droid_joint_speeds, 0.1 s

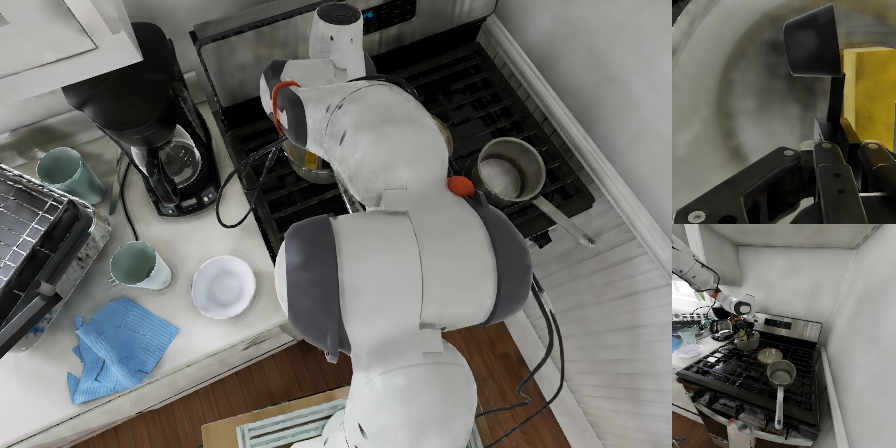R joints -17 28 9 -102 -1 128 14, 636 -87 91, -4 7 -100, 36 93 5, 7. Camera 152 30 894, 33 -11 -94, -24 -97 2

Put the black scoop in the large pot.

[0.03, 0.08, -0.03, 0.02, -0.04, 0.04, 0.04, 1.00]
